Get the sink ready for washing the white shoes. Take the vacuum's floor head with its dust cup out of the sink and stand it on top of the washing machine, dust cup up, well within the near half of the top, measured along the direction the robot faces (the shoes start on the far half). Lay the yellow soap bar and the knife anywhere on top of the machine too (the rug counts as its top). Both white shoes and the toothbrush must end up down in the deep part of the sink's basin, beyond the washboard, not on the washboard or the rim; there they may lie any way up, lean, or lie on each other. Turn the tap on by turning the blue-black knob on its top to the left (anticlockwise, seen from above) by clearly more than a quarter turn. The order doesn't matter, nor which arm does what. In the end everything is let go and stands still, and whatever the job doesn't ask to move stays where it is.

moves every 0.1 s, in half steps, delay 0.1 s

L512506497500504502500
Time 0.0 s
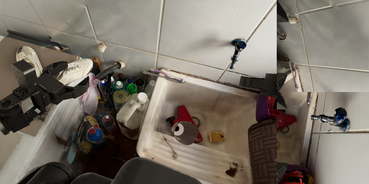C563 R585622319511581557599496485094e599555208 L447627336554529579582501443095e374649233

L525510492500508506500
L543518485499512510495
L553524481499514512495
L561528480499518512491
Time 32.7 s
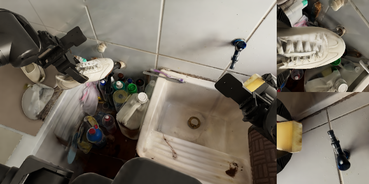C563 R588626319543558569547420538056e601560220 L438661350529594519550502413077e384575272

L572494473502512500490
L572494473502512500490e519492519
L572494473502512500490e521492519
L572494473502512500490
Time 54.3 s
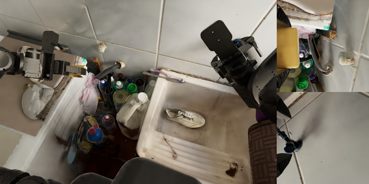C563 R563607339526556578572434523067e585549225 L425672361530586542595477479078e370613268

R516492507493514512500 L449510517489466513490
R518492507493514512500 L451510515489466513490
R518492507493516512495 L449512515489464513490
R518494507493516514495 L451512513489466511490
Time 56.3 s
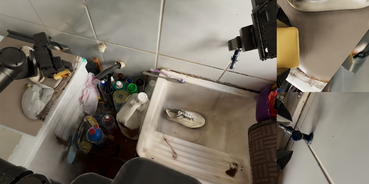C563 R572603341528578555593464503057e576549235 L399688368487594532593500537078e374616275

R506502504e509508511 L496508500500498500514
R504502502e511508509 L498504500500498500511
L498502500500500500509
hold
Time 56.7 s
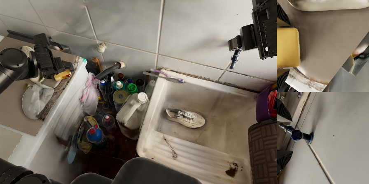C563 R573603341529579554593464503057e577550237 L399689368487594532593500538086e374617275

hold
hold
hold
hold
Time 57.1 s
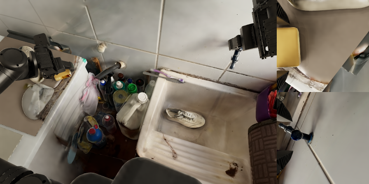C563 R573603342529579554593464502057e577550237 L399689368487594532593500538088e374616275

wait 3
R502502502 L500486500
R502506504 L500470500
R504510506 L502444504
R503512508 L502428504
R501512508 L502430506
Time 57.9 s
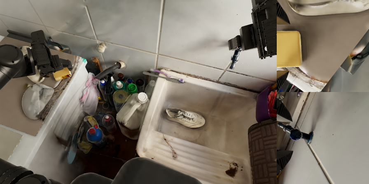C563 R574604342529579554593464502057e577551238 L398682367487594531593501538088e374616275

R501516510 L493430508502498498500
R503518512e515516513 L485428509502496500500
R503518510e515516513 L487438511
R503518510 L477446513502496498500
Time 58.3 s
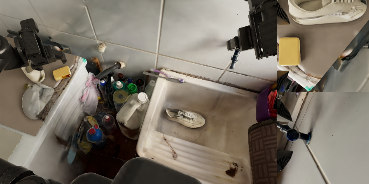C563 R574608344529579554593464502057e579552239 L396669368486594531592501539088e374614275

R505516512 L461446513502492498500
R505510508 L471462512502494498500
R503510508 L471472512502494498500
R503512510 L459474513500492498500
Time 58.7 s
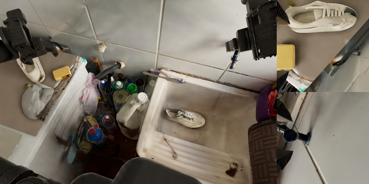C563 R575610346529579554593464502057e580554241 L389661370485594530590501543088e375613277

R505516512 L443474516502488498500
R505514510 L441480516502488498500
R505512510 L439484516502488500505
R503510508 L445486514502488500505
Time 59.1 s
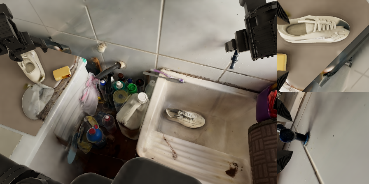C563 R576613348529579554593464502057e581556243 L378658372482594529587501550088e376612279

R502506506 L463490512500492498500
R502504504e512510507 L471492510500494498500
R502502504e512510507 L473492510502494498500
R502504502 L475490508
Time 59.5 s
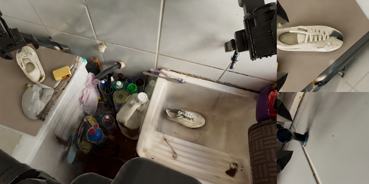C563 R577615349529579554593464502057e581557244 L369657374481594528584501555093e378612282

L481492509502496500500e507484509
R502500502 L490492507e506484506
L488494505
L490494505500498500500
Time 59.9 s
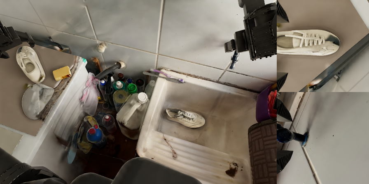C563 R577615349529579554593464502057e582557244 L365656375480594528582500557093e379610283

R500500502 L492496505
L492496505500498498500
L490496505
L494496504
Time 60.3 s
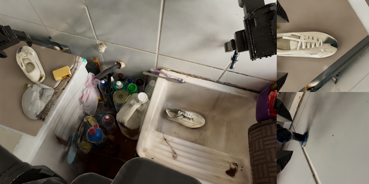C563 R577615350529579554593464502057e582558244 L363656376480594527582501558093e380609285

R500502500500500500460 L502496502
R500502500500500500460 L504496502
R500502500500500500460 L504496502
R500502500500500500470 L504498502
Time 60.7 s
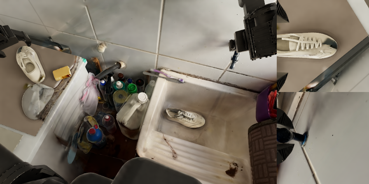C563 R577615350529579554593464502029e582558244 L362656376480594527581500558093e381609285

R502500500500500500473 L504498502
R502500500500500500473 L502498502
R502500500500500500473
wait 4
R502500500498496498490 L498514498500498500500
R502500500496492496490 L494528496
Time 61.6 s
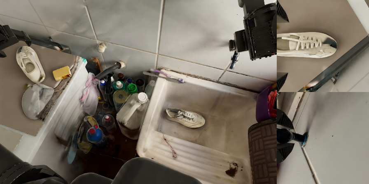C563 R577615350528579555593464503028e582558245 L362656376481594528581499558093e381609285

R502500500493482491490 L488544493
R500500500489472489490 L488554493
R500500500489468487490 L490550495
R500500500489468487490 L492542497
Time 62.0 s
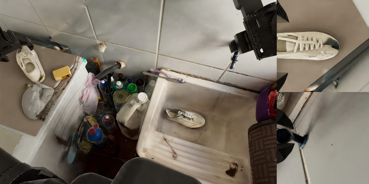C563 R576615350525580554589459520028e582558246 L361663376481594528581499559093e379611283

R502500500487468485490 L494538502
R502500500487468485490 L494538502
R502500500489468485490 L494538504
R502500500489466485490e495484482 L494536504
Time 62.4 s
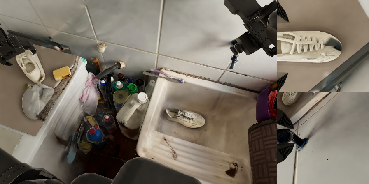C563 R576615349520583551577454545028e583559246 L360671377481594528581499558093e379612283

R502500500489466485490e493482480 L492536503
R504500500489468483490 L492536501
R504500500489466483490 L494538502
R504500500489466485490 L494538504
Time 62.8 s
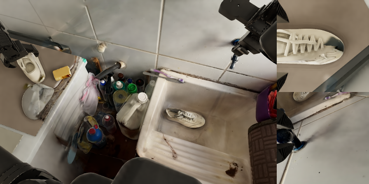C563 R576615349515586548558452566028e583557243 L359677378481594528581499558093e380614284

R504500500489466485490 L494536504
R504500500489468485490 L494534502
R504498502489468485490 L494526500
R504498502487466485490 L494518500
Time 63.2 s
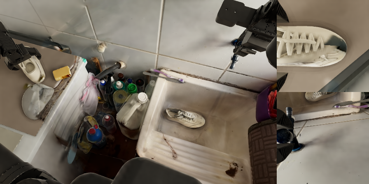C563 R576616349513589544534454582028e583556241 L358683379481594528581499558093e381615286

R504498502489466485490 L496510500500498502460
R504498502489468485490 L498504498500498502460
R504498502489468485490 L500504496498500500460
R504498502489468487490 L500504498498500500460
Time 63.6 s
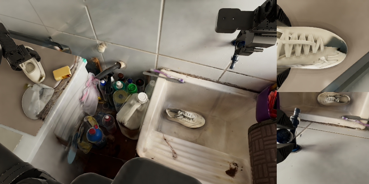C563 R576616349512592538507461592028e584556241 L358684379480594528581500559076e381615286

R504498502489468487490 L500504498498500500460
R504498504489468487490 L500504498500502502460
R504498504489468487490 L500504498
R504498504489468487490 L500504498
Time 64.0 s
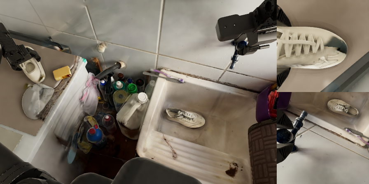C563 R576616348512594533480470593028e585558243 L358684379480594528581500559076e381615286

R504498504489468485490 L498494498
R504498504489468485490 L498484498
R504498504489468487490 L502460498
R502496504489468487490 L506438500
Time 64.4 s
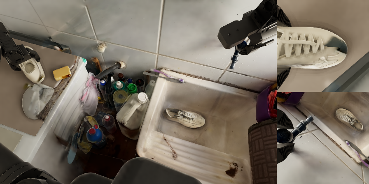C563 R576616348514595527455482587028e584562248 L358683378479594527581502558075e381615286

R504496506491470487490 L522426503
R502498506491474489490 L530430502
R502498506495482492490 L530446502
R502496506496486494490 L528456502
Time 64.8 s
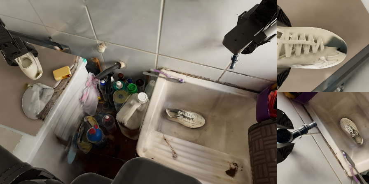C563 R576616348517596523436493576028e582566254 L362672377479594526581502559075e380613284

R502496506496486494490 L524462500
R502496506496490496490 L522464501
R502496506498492496490 L518470501
R502496506500494498490 L514474501
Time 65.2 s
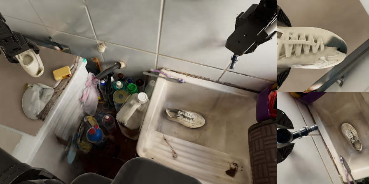C563 R577616348519596521428499570028e580569258 L366666376479594527581502558075e379612283

R502496506500496498490 L512476501
R502496506 L508482503
R502496506502498498490 L506484502
R502496506 L506484500
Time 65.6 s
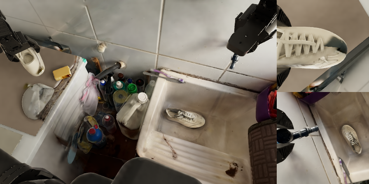C563 R577616348520596520426501567028e579570260 L368664376479594527581501558075e378612282

R500496506500498498490 L508482501
R500496506500496498490 L510480501
R500496506 L508482503
R500496506 L504486502e498488496
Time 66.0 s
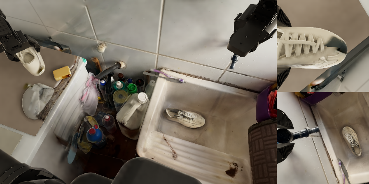C563 R577616348520596520424503564028e578571261 L370662376479594527581501558075e378611282

R500496506 L502490502e498488498
R500496506 L500490502
R500496506 L502492502
R500496506 L502494502
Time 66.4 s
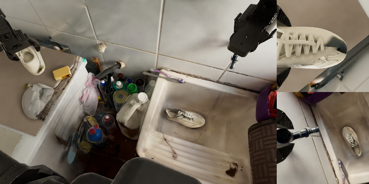C563 R577616348520596520423503564028e578571261 L370661376479594527581501558075e378610282

R500496506
R500496506
R500496506
R500496506
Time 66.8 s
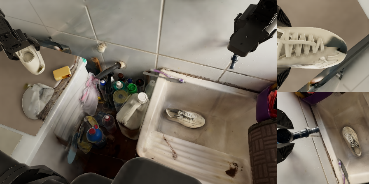C563 R577616348520596520423503564028e578571261 L370660376479594528581501559075e378610281

R500496506
R500496506502500500525 L510500497500504498490
R500496506502500500525 L520500493500510498490
R500498504502502502522 L541502489500522500490
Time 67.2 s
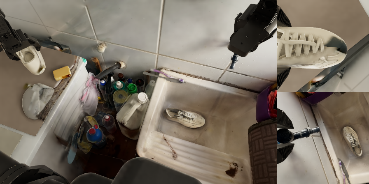C563 R577616348521596520423503564036e578571261 L371660376481594528582500557075e377610281

R496498502500500502510 L557502484500530500490
R496498500 L567502480500536498490
L569502480500536498490
R496496496 L569500480500536498490
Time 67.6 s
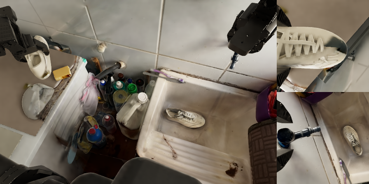C563 R577616349520596521424502565052e577571261 L383661372488594531592499538075e376611279

R495490492 L569500480500536498490
R489476481 L567500482502536500490
R486468471 L567500480502536500490
R486464467502502500500 L569500480500536498490
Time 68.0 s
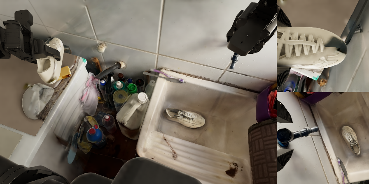C563 R575613346520596521424502564052e578569258 L397662368498594533599498513075e376611278

R488466465502504500500 L567500480500536498490
R494472464504512504500 L569498480502536500490
R500476464508518507500 L569500480502536500490
R510482463509524509500 L571500481500538498490
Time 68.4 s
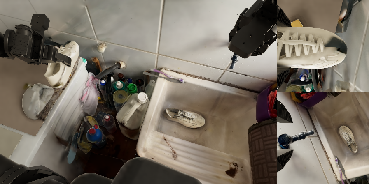C563 R573607340519596522428498569052e582562249 L411662364507594533599496488075e376610279

R514486463509528511500 L571500481500538498490
R517490461509530513500 L569500480500536500490
R517490461511530513500 L569502480500536500490
R514490465511530511500 L571502481502536498490
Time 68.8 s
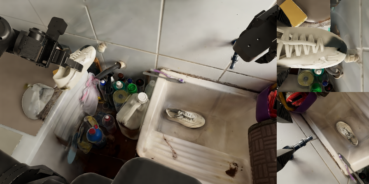C563 R576605333516595525444487582052e587556237 L426663359517594529592495462075e379609282

R514492467509528511500 L570500478502536498490e511482513
R510494475507518509500 L572500479500538500490e515480517
R507494482504512504500 L569498480502538500490
R503496490502506502500e495492486 L570500478502536500490
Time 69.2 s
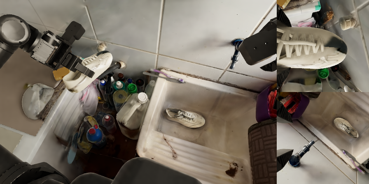C563 R578604328514595529460478589052e590553227 L440664355526594524579494439075e381607286

R500498496 L570502478502536500490
L572502479500536498490
L570502476500536498490
L570502478500536498490e521480517
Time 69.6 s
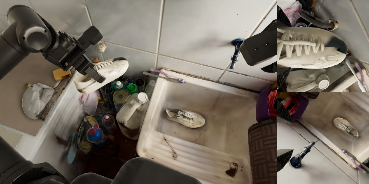C563 R578603327514594530462478590052e590552225 L454664351532593517561493421075e385606290

L572502479502538498490e521474517
L567502480502536500490
L568502478502536500490
L570504478502536500490
